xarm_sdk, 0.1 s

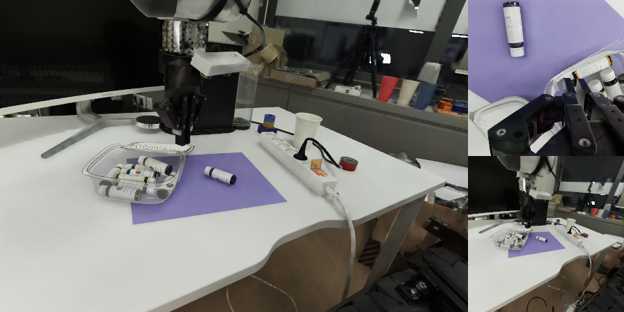R 531 86 115, -2 -3 -100, -49 87 -2, 11. Camera 52 267 326, 76 -50 -43, -49 -86 13
arm.set_servo_cartesian([530.9, 86.2, 115.2, -178.9, -1.6, -150.5])
arm.set_gripper_position(106)

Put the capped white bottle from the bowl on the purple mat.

arm.set_servo_cartesian([542.0, 110.9, 113.2, -176.2, -0.6, -147.1])
arm.set_gripper_position(324)
